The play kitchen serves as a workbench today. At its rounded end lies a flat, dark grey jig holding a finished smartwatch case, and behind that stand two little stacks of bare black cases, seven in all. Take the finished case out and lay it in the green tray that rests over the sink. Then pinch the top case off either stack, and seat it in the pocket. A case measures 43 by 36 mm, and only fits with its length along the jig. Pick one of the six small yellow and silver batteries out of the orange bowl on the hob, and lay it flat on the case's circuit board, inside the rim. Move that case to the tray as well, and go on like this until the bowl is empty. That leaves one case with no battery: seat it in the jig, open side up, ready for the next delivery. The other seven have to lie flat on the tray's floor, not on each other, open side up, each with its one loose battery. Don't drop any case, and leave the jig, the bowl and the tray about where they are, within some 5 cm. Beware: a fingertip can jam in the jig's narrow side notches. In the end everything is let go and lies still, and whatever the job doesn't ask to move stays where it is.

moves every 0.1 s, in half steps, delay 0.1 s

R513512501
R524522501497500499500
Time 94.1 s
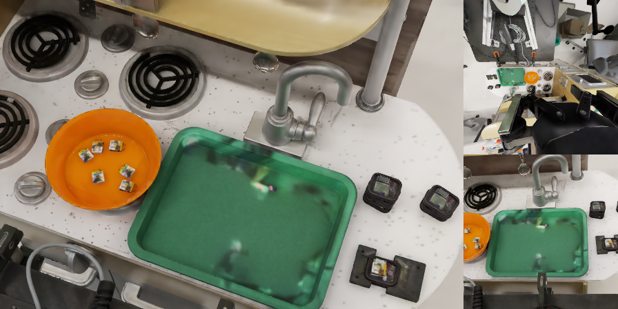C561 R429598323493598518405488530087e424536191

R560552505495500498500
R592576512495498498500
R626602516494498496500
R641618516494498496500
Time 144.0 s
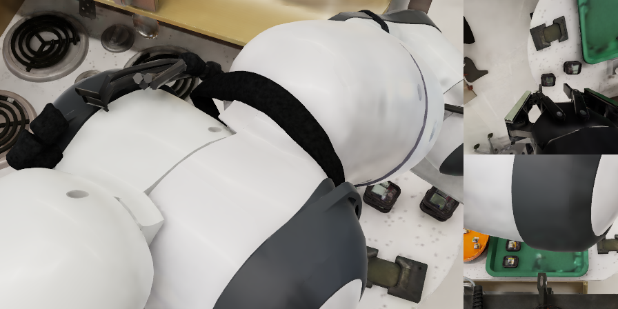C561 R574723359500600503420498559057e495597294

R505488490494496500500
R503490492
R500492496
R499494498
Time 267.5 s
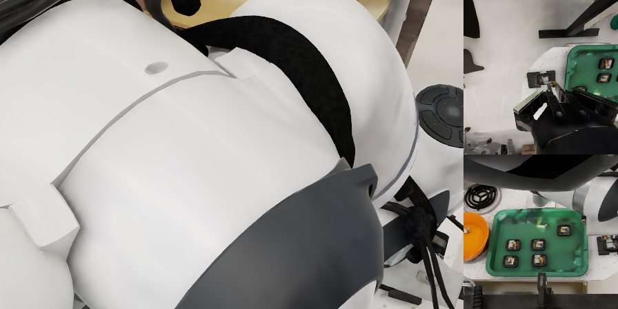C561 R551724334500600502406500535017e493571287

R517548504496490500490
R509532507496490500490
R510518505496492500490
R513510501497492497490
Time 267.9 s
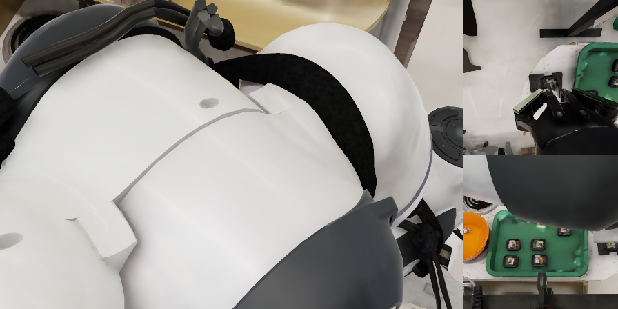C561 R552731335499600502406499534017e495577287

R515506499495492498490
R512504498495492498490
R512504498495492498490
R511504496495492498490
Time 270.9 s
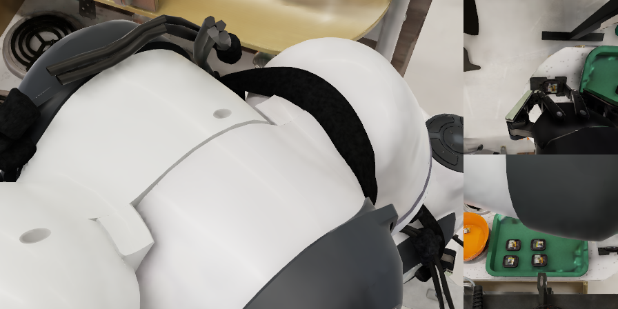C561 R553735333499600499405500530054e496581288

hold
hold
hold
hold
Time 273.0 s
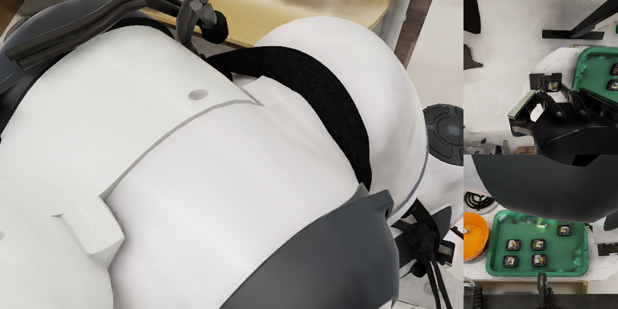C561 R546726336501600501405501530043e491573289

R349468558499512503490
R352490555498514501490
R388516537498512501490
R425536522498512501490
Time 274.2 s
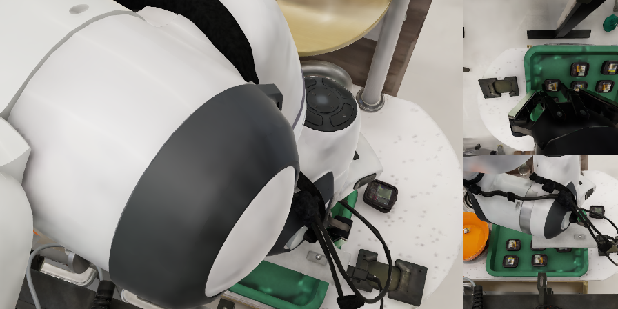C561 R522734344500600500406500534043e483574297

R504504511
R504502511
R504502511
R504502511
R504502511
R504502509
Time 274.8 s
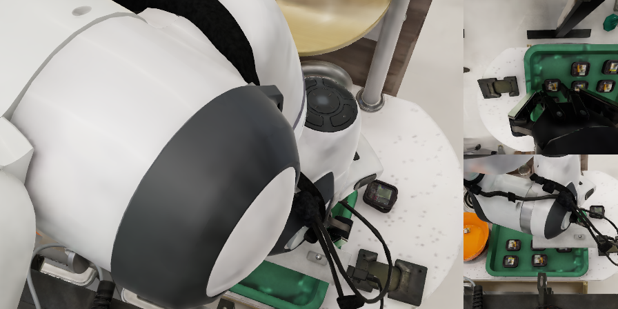C561 R522734345500600500406500535043e483575297

R503502507
R500502504
R499502503
hold
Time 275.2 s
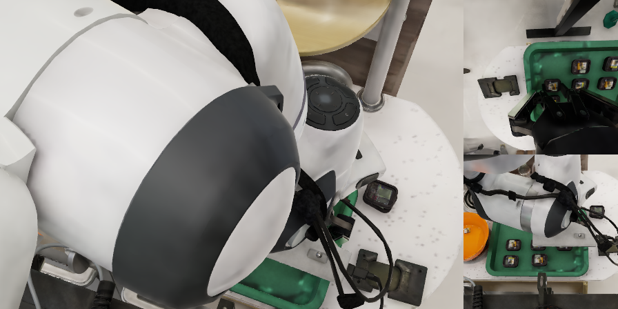C561 R523734345500600500407500537043e483575297

hold
hold
hold
hold
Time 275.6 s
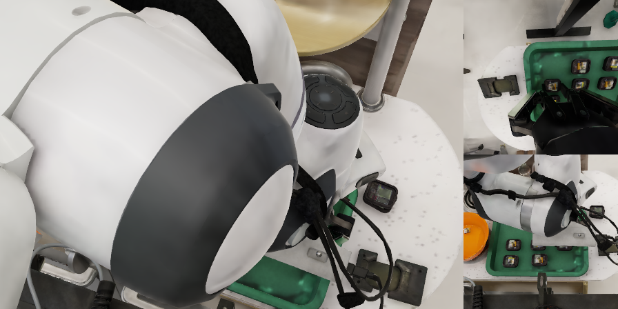C561 R523734345500600500407500537043e483575297

hold
R498502501500500500515
R498502501500500500515
R494496496500500500515
R492488490500500500507
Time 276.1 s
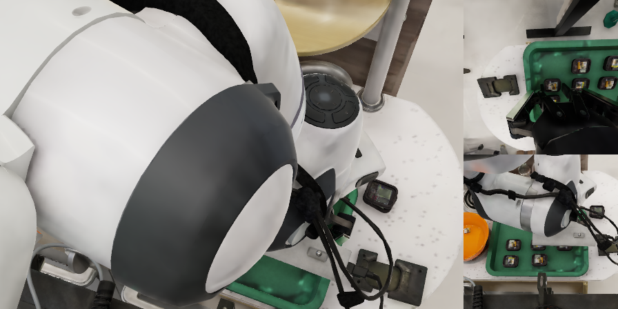C561 R523735346500600500407500537058e483575298

R493474488
R495462487
R501446491
R509434495
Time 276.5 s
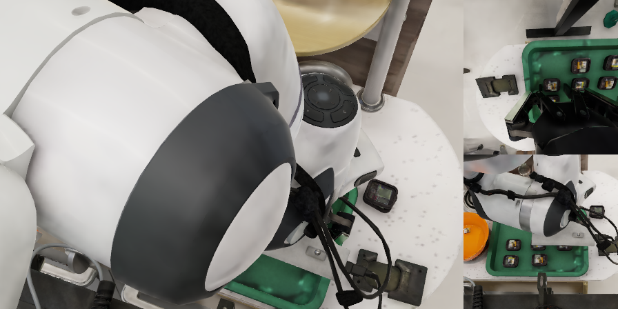C561 R523733347500600501407500537057e482575297

R548428514498512501500
R584428530496522501500
R623438552496534501500
R647452570499540503500
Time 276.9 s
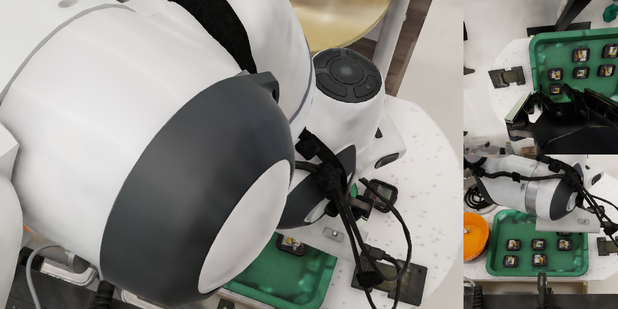C561 R536724353501600500412501547057e483575297

R641480570499536503500
R629508564499528503500
R593536541499518503500
R563550525500510500500
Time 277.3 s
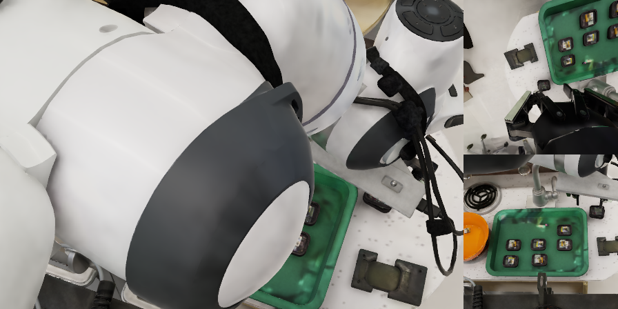C561 R552722362500600500419500558057e486582298

R536544510
R522528500
R516510496
R515498494
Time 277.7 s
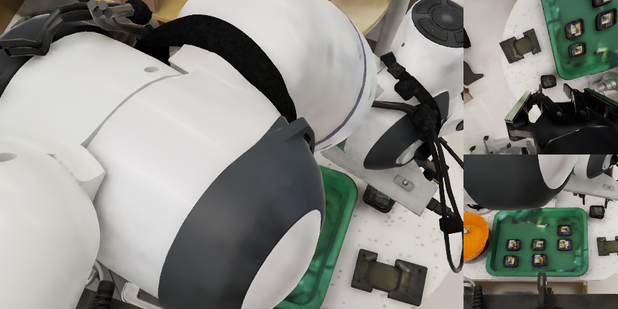C561 R554728364501600500419501559057e488590298

R512494493
R509494490
R506498489
R501500491
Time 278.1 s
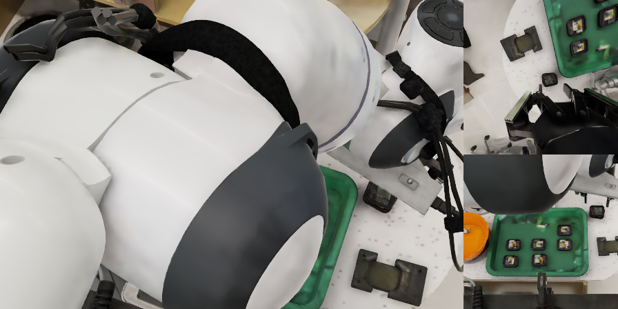C561 R556727364501600500420501560057e488590298

R499500492
R500500494
R500500494
R499500496
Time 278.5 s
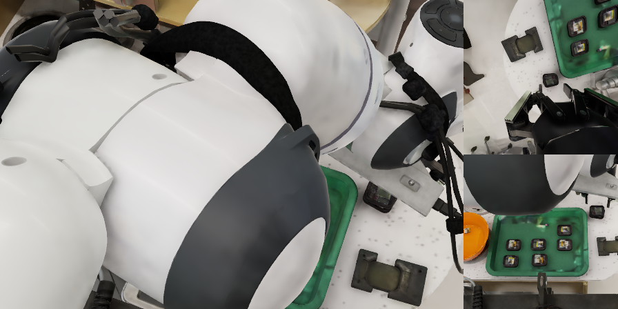C561 R556727363500600500420500560057e489590298

hold
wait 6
R497496499498466501500
R497494497498434501500
R497492497500404500493
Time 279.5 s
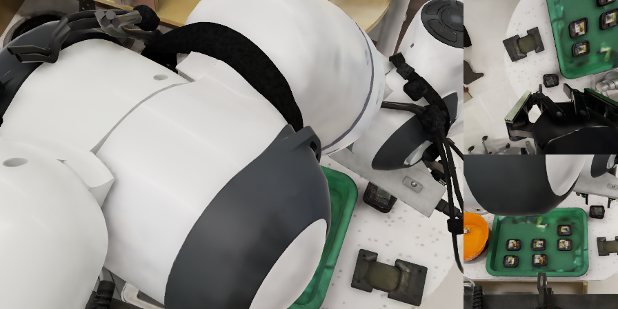C561 R555728363500600499414501550057e489590297

R500490496501390502493
R502488495501382502494
R502486495502378499500
R500484496502374499500
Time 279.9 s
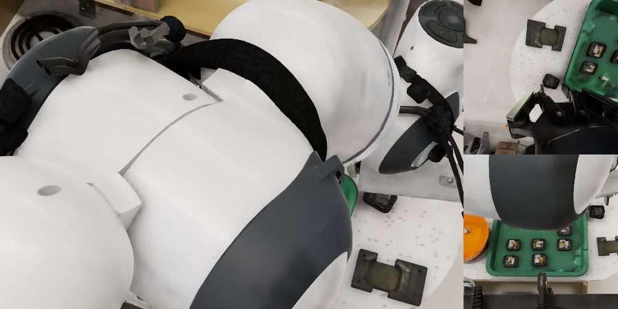C561 R555728363500600499400500497050e493590295

R499484496502374499500
R497484497502374499500
R496486495500372500500
R495488493500382500500
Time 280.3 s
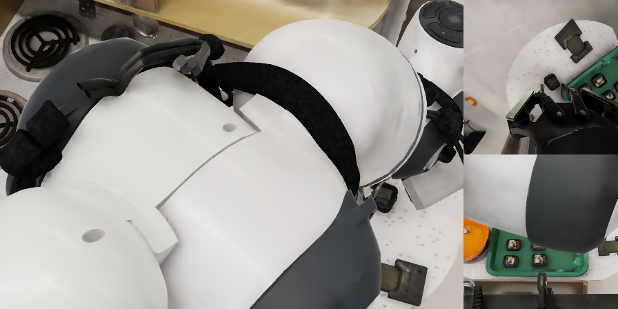C561 R555728363500600500421500438050e496590291

R495490491500392500500
R495492493500426500500
R497494493500456500500
R498496494500478500500
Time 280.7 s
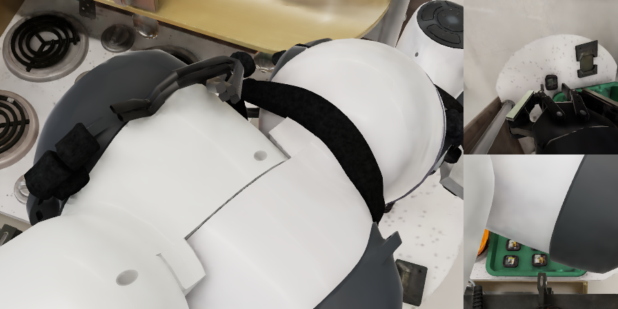C561 R555727362500600500453500412050e499590288

R499496496500488500500
R499496496500492500500
R499496496
R499496496
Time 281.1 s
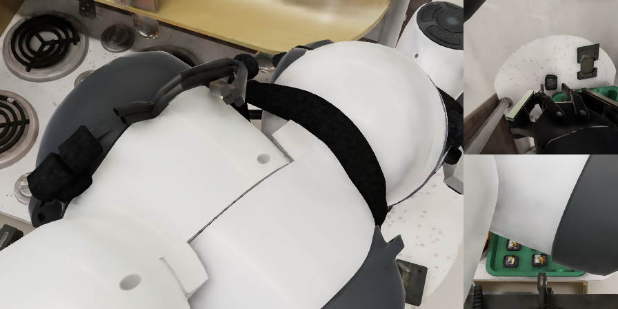C561 R554728362500600500456500410050e499590288

R499496498
R501496497
R501496497
R501496497
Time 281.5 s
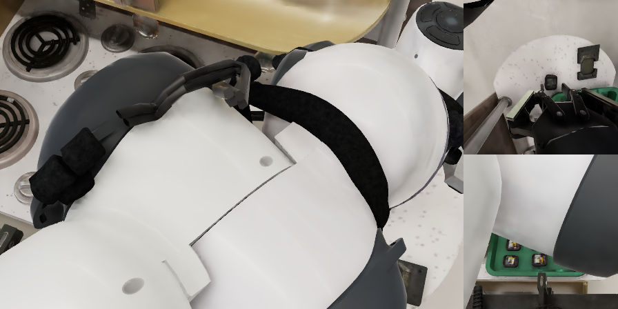C561 R554728362500600500458500409050e499590288

hold
hold
hold
hold
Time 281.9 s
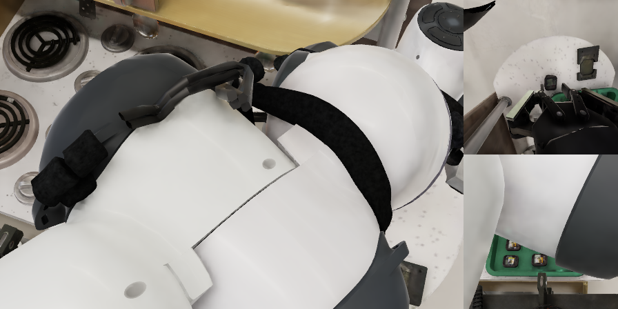C561 R554727362500600500458500409050e499590287

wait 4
R501514504
R504526505
R504534505
R504540505
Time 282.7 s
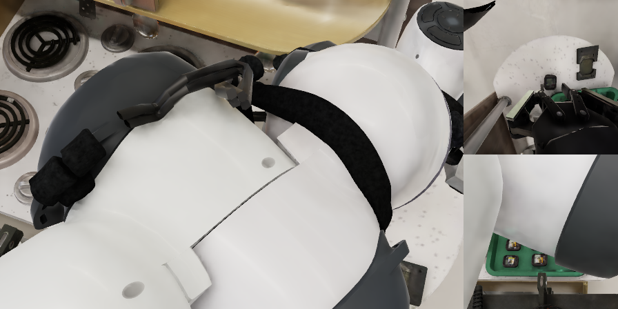C561 R554728361499600500458499409050e499590287

R504538505
R507534508
R512526510
R516522513
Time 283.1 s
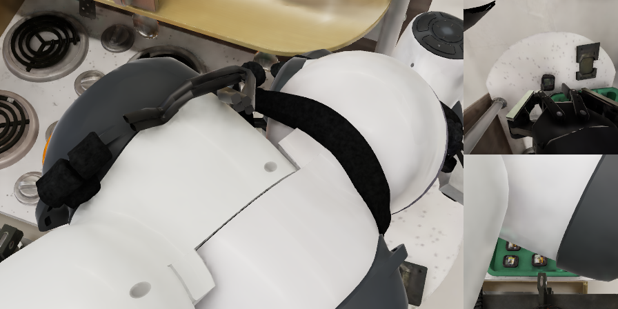C561 R552731360498600499458498409050e499591287

R518518514
R518518514
R518518514
R516518513
R516518513
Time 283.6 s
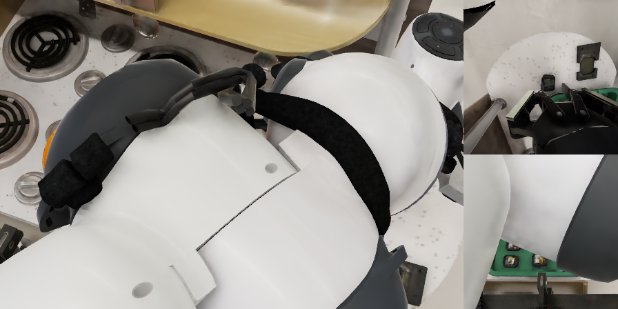C561 R553731360498600499458498409050e500592288

R512514510
R507508508
R504502505
R501496502
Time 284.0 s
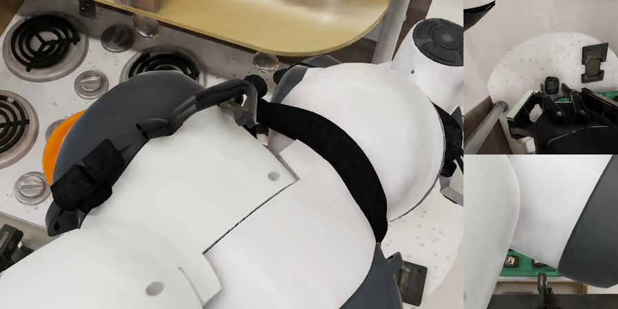C561 R554734362500600500458500409050e500595288

R500494500
R499496498
R499496496
R498496494
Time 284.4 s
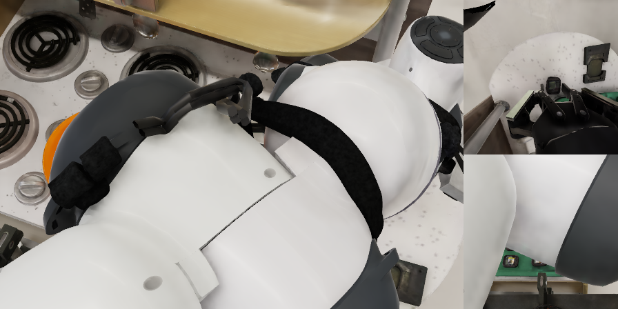C561 R555733362500600500458500409050e499595288

R498496494
R497496497
R497496497
R497496497
R497496497
R497496497
R497496497
R497496497
R497498497
R494498496
R497500497
R497500497
hold
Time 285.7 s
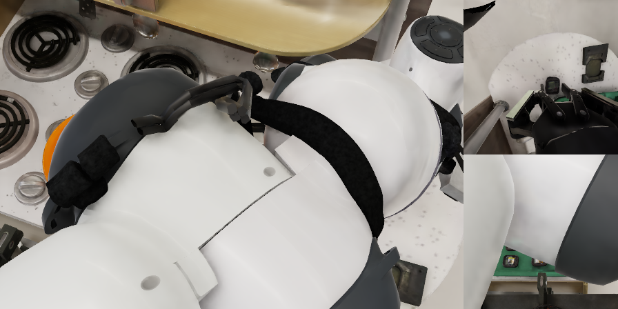C561 R554733362500600500458500409050e499595288

hold
hold
hold
R500500500500500500478
R498500501500500500478
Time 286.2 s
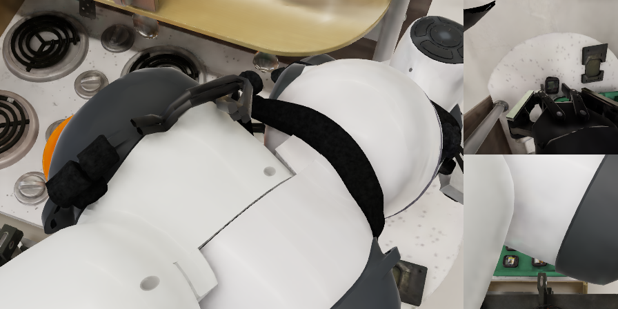C561 R554733362500600500458500409047e499594288

R498500501500500500480
R498500501500500500490
R495494498500500500492
R491490493500500500492
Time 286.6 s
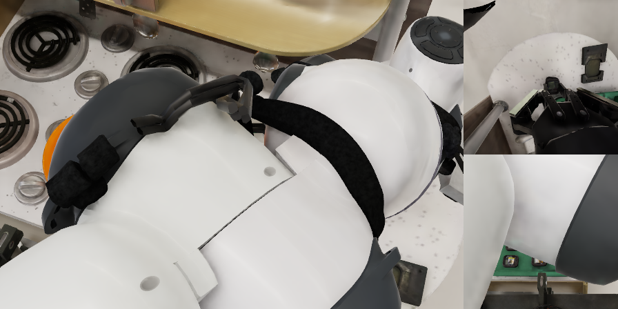C561 R554733361500600499458499409035e499594288

R492480495502500499492
R494470496
R498460490502508499490
R500454483502516499490
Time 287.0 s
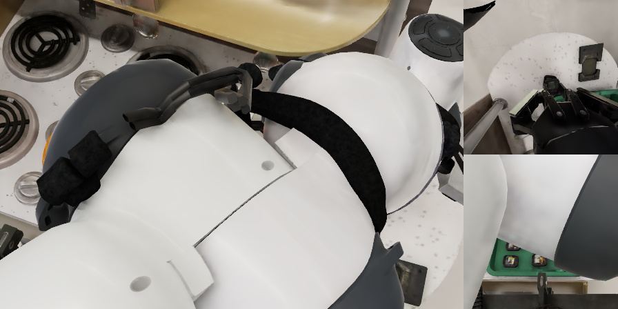C561 R553730361500600499458499409035e499590288

R498460473502554499490
R497468465502588499490
R494478462500612500490
R492484462500622500490
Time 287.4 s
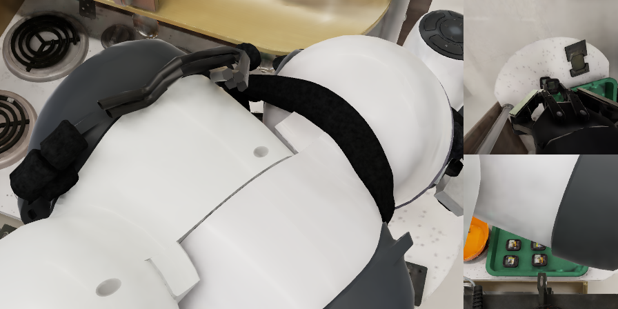C561 R554725355499600500425499434035e498584287

R492488469499626498490
R492490473499628498490
R494492474499630498490
R494494474501630497490
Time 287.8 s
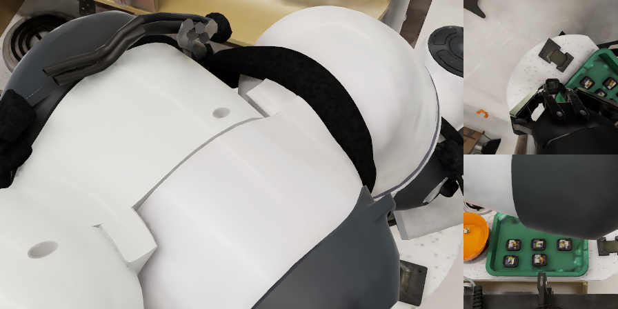C561 R554724350499600499401499486035e495580289

R494494474501630497490
R494496474499630498490
R493496475499628498490
R493496477499628498490
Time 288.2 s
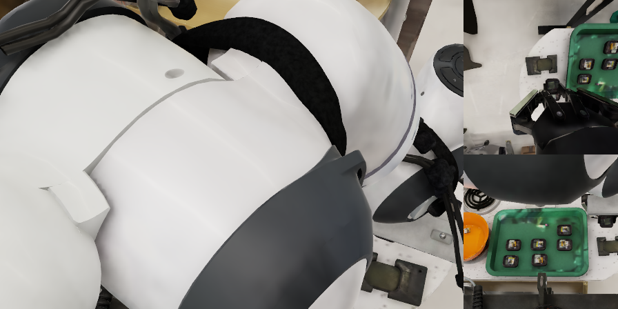C561 R554723344498600500418499558035e490577292

R493498477499628496490
R493498477499628498490
R492500479499628498490
R492502479499628498490
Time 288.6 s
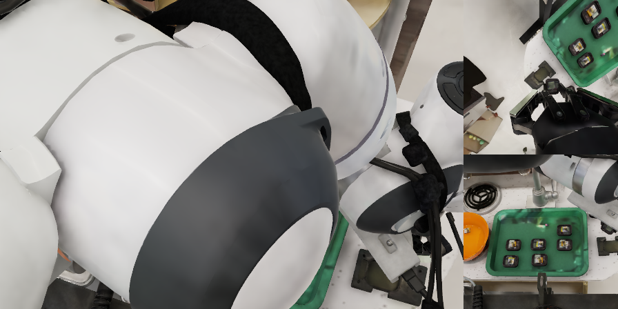C561 R554723339499600500472500596035e486575295

R492510473499622498490
R491516465499616498490
R491526471499580498490
R493534481499546498490
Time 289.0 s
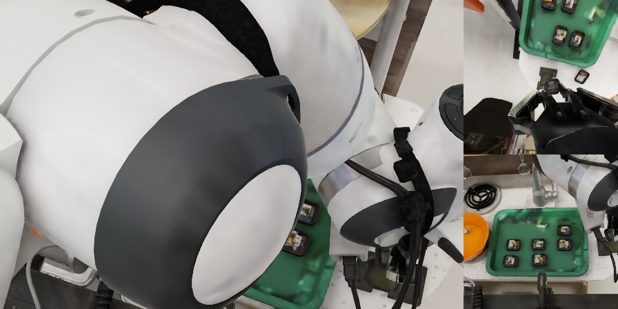C561 R553725332499600500524501597035e484575296

R495530498499520498490
R497526508501508497490
R499522515
R500520517
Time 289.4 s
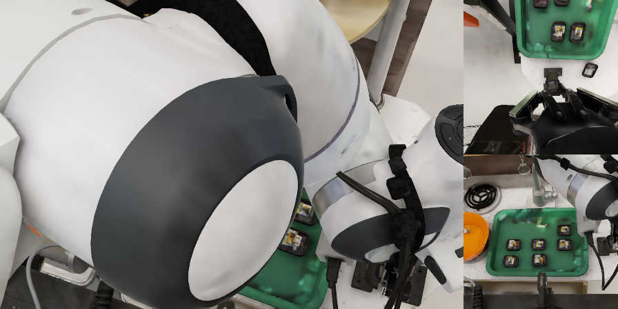C561 R553726330499600499530501595035e484575297

R498520518
R498520518
R499520520
R499516520
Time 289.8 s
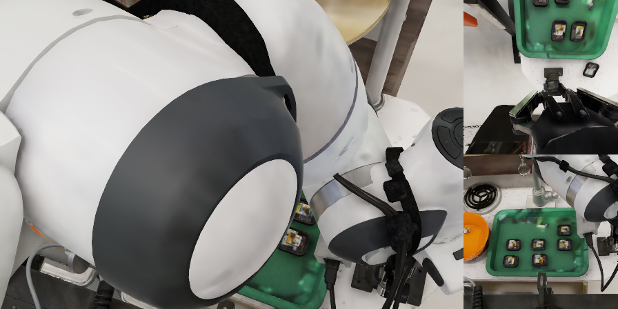C561 R553728331500600499530501595035e484576297

R502510516
R504506509
R504500505
hold
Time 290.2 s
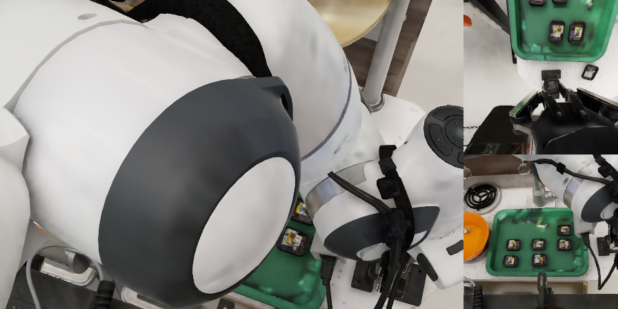C561 R553729333500600500530500595035e484578298

R501496497
R500498496
R500498496
R499498496
R499498496
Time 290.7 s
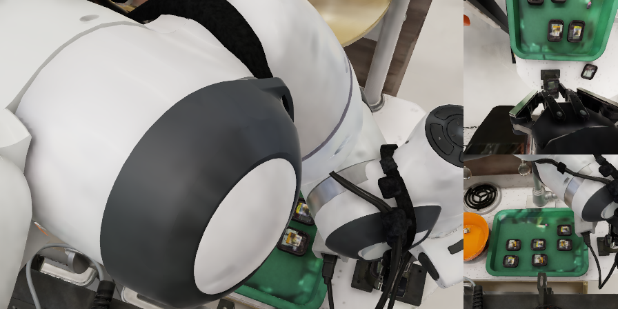C561 R553729333500600500530500595035e484578298

hold
R497498499
R496498500
R496498500
R496498500
R496498500
R496498500
R497498499
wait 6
R500506500
R504512500
R504520500
R505528502
R503530501
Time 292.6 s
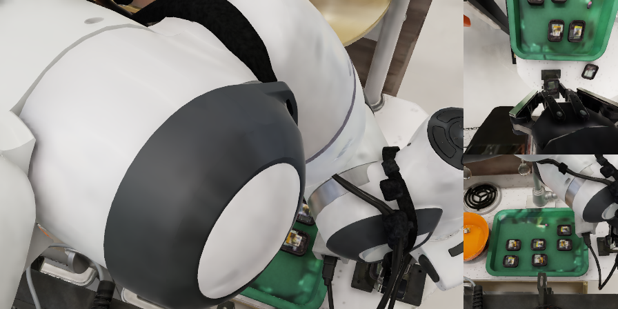C561 R553730333499600500531500595035e484578298

R503532501
R504530500
R507526502
R510522503
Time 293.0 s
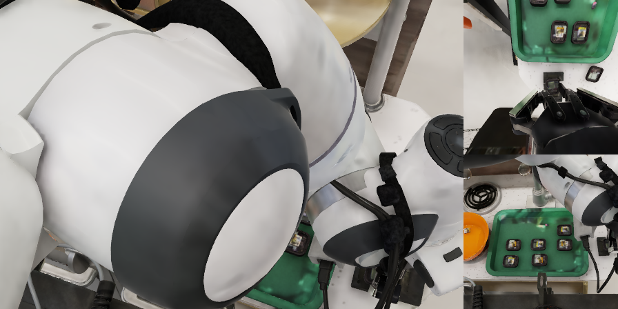C561 R551732332498600500531501595035e485579298

R513518506
R515516505
R516516507
R516516507
R514516508
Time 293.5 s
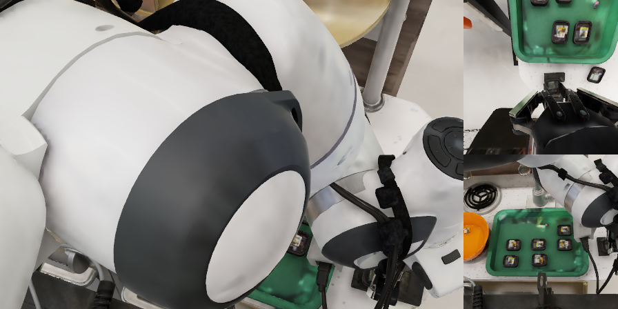C561 R551733332498600500531501595035e485580298

R511512506
R508508503
R506506504
R506506504
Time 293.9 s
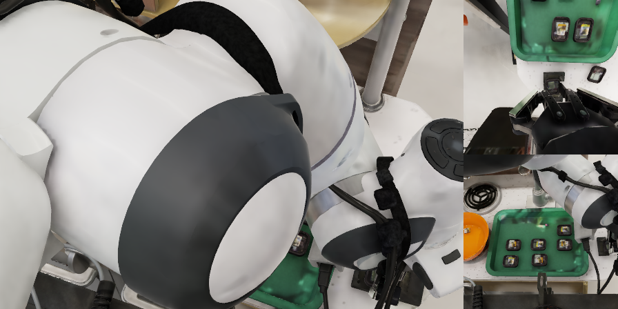C561 R552734332499600500530500595035e485582298

R508504503
R508500505
R508502505
R508504505
R506506504
R506508504
R506508504
R506508504
R506508504
R506508504
R506508504
R506508504
R506508504
R506508504
R508502505
R509496507
R509500507
R509502507
R508504505
R505508502
R499506498
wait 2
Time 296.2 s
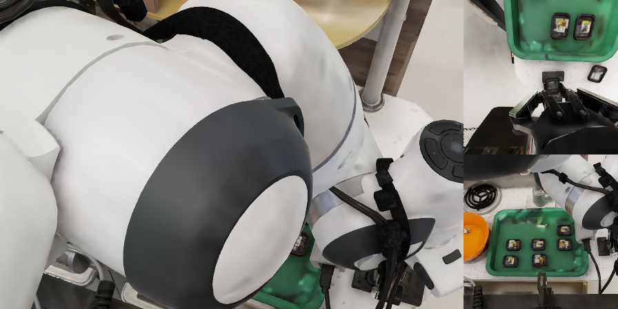C561 R553735332500600500530500595035e486583298

hold
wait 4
R497498499500502500514
R497498499500500500510
R494494496500500500510
